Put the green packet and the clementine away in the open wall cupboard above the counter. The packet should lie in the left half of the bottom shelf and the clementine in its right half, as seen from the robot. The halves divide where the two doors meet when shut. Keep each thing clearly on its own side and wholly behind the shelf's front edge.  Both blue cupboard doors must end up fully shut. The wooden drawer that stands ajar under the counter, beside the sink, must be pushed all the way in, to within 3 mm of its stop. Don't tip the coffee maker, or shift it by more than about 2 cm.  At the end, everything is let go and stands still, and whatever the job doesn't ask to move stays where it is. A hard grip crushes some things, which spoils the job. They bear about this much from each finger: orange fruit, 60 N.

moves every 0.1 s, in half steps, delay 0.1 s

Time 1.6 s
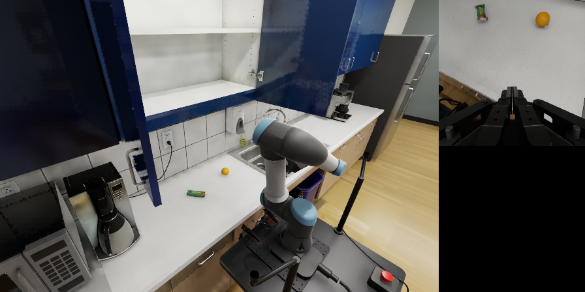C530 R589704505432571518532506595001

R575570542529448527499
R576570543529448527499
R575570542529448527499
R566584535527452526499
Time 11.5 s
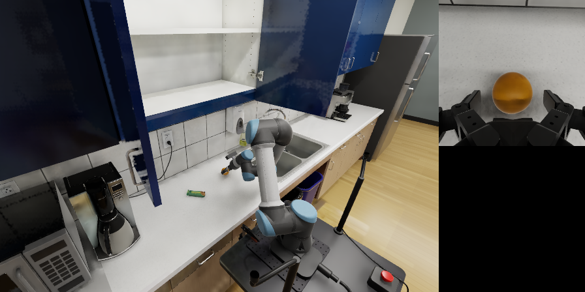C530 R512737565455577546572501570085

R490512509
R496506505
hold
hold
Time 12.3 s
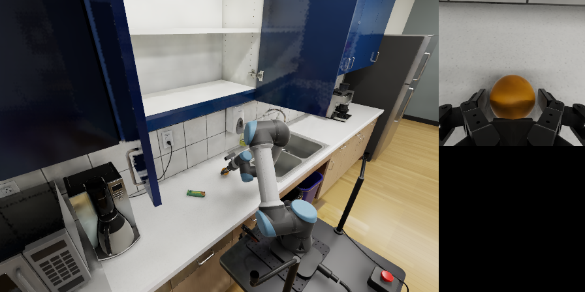C530 R510739567455577546572500570063

R502498501501500498460
R500498500500500500460
R500500500500500500460
R500500500500500500460
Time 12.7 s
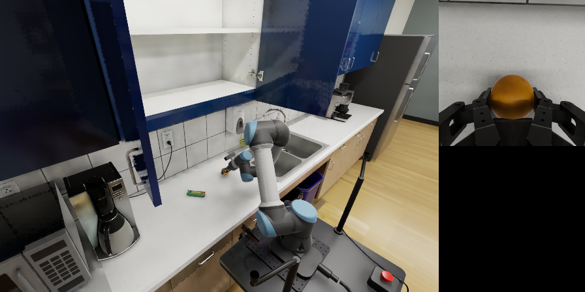C530 R510739567455577546572500570050

hold
hold
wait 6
R503474497
R506450494
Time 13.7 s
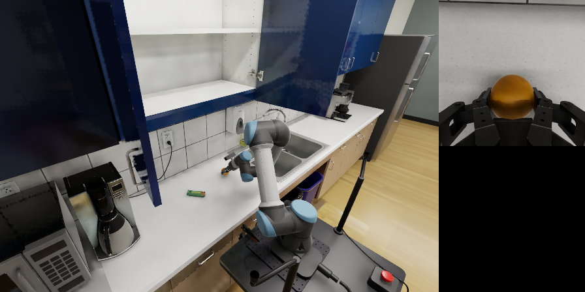C530 R510739567455577546572500570050

R512408483
R516388476
R521368463
R522366455
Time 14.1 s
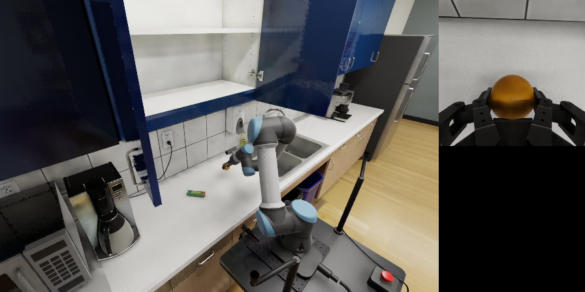C530 R512723564455577546572500570050

R522364448
R522364448
R524364447
R524364447
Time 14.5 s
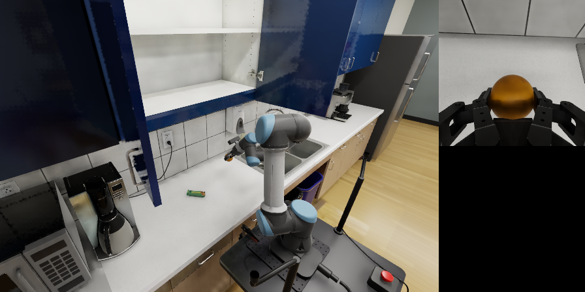C530 R516698555455577546572500570050

R522364446
R522366446
R522364446
R522364448
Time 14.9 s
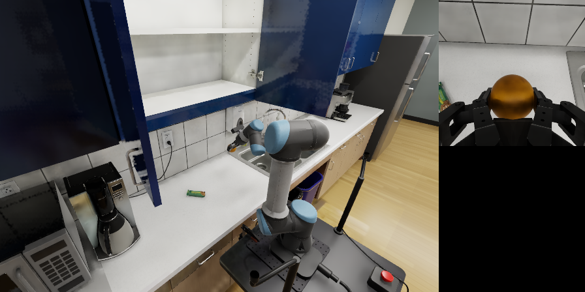C530 R521670544455577545572500570050

R521362450
R521362450
R520360452
R519360456
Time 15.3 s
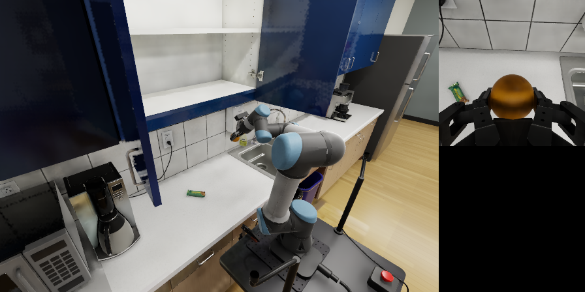C530 R524648535455577545572500570050

R515358463
R513356468
R508354475
R504354480
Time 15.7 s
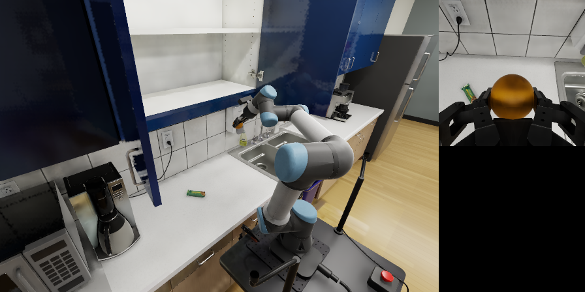C530 R527622529455577546572500570050

R500352487
R499352491
R497354495
R495356496
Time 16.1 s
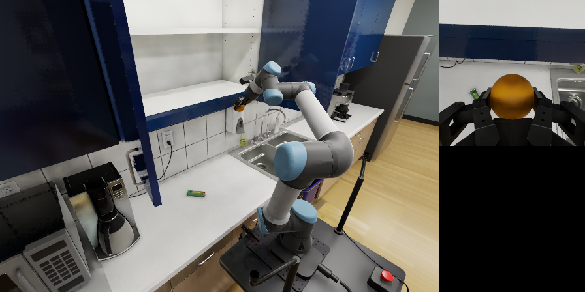C530 R527595526455577546572500570050

R492368499
R489378503
R478424516
R470462526
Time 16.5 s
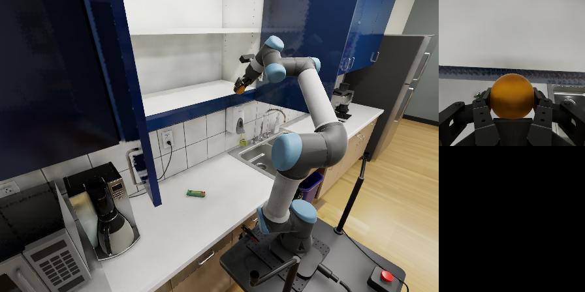C530 R525569527455577546572500570050

R476496521
R490498509
hold
hold
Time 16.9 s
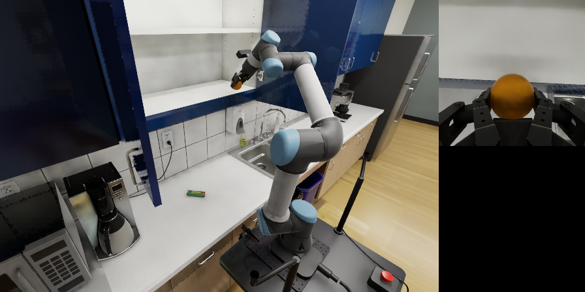C530 R522568529455577546572500570050

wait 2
R485502518
R471502535
R450504561
R438504576
R431506587
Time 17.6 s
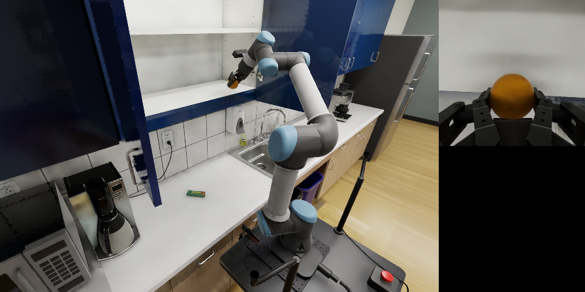C530 R516569537455577546572500570050

R431506587
R443516569
R455526552
R474532527
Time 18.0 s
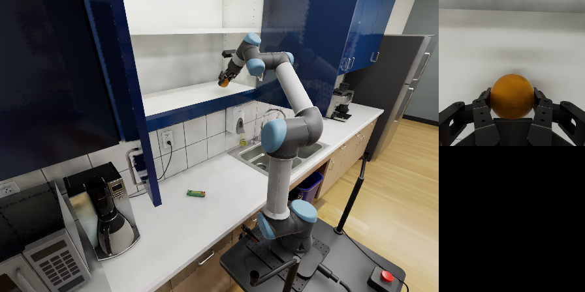C530 R505571551455577546572500570050

R484530518
R493526508
R497522503
R498514499
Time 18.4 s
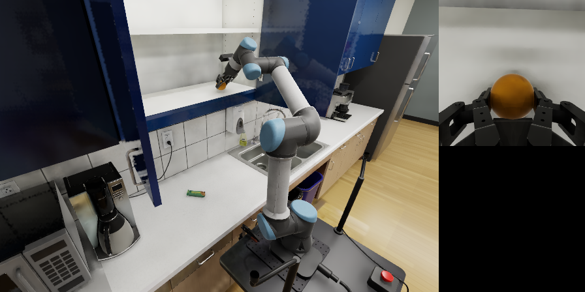C530 R502576554455577546572500570050

R498506499
hold
hold
hold
R499500497502500501535
